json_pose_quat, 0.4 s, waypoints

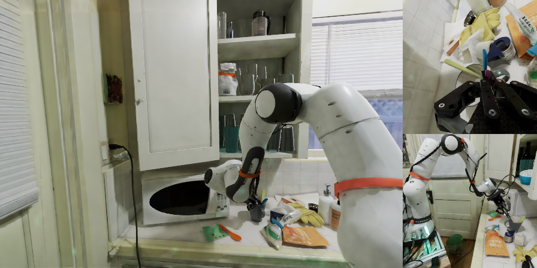R 554 -266 123, -6 -84 -54, -67 44 -60, 8. Camera -74 448 563, 85 -52 -9, -53 -85 -2
{"arm": {"position": [0.554, -0.266, 0.123], "rotation": [0.195, 0.303, -0.825, 0.436], "gripper": 0.008}}

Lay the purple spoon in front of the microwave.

{"arm": {"position": [0.529, -0.259, 0.177], "rotation": [0.196, 0.303, -0.826, 0.433], "gripper": 0.000}}
